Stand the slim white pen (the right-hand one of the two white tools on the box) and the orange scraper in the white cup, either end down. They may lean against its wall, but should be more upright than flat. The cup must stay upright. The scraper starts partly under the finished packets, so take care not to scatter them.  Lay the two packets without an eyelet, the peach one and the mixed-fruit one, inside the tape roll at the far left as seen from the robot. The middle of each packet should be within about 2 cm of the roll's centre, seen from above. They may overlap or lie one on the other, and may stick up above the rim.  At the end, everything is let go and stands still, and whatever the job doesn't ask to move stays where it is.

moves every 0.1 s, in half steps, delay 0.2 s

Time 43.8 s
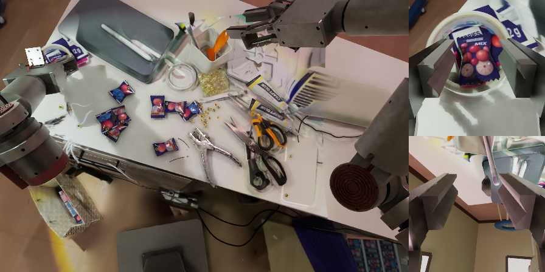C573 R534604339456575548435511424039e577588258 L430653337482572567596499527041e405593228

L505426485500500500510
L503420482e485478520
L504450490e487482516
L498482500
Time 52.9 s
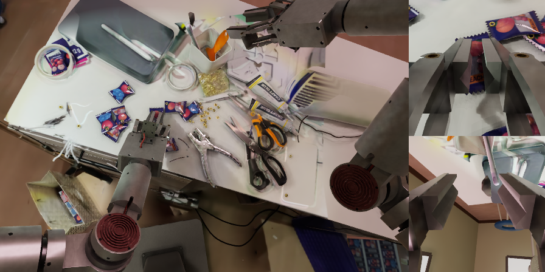C573 R534604339456575548435511424039e577588258 L494656306509568573599500487010e425575234

hold
hold
L500500500
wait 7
L500494500
L500486500
L500488502500500500540
L499494506500500500540
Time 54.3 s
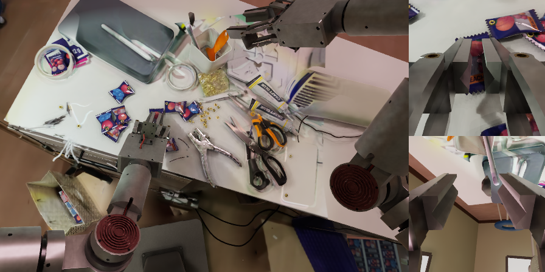C573 R534604339456575548435511424039e577588258 L494656305509568572599500487010e425575234

L501498506500500500531
L501498506502500500513
L501498504
hold
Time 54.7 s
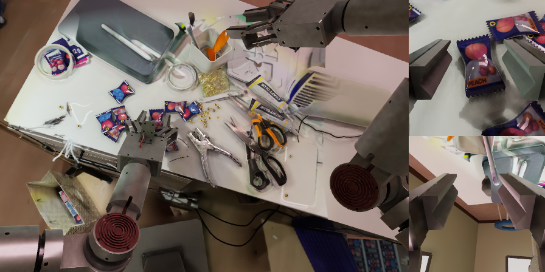C573 R534604339456575548435511424039e577588258 L494656305509569572599500487049e425574235

L502496500
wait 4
L500502500500494500500
L500506500500490500500
L504506499498488500500
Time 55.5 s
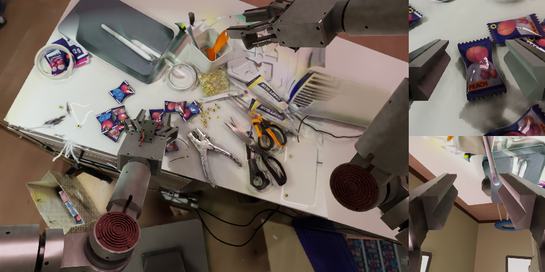C573 R534604339456575548435511424039e577588258 L494655306509568573599500488051e426574234

L505508497498490500500
L505506497500490500500
L502504498
L505504497
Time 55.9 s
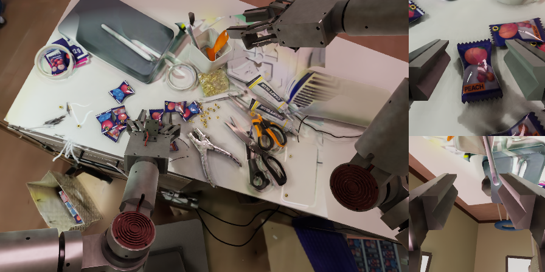C573 R534604339456575548435511424039e577588258 L494656307503568573600500496051e431575231

L500504498
L500506498500496500500
L500506500
L503506496
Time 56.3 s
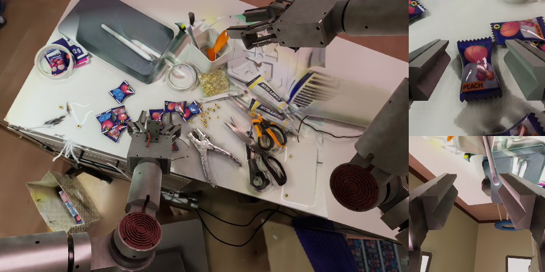C573 R534604338456575548435511424039e577588258 L494657307501568573600500499051e433575230

L500504500500498500500
L500504500500496500500
L502506498
L502506498
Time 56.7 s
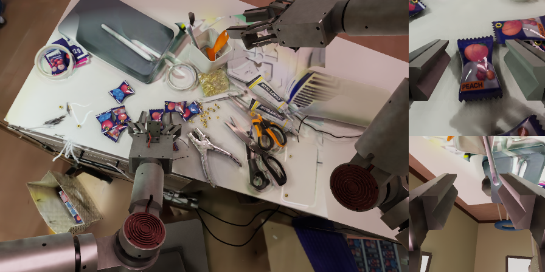C573 R534604338456575548435511424039e577588258 L494658307499568573600500501051e435576228

L500506498e501494504
Le499492506
hold
hold
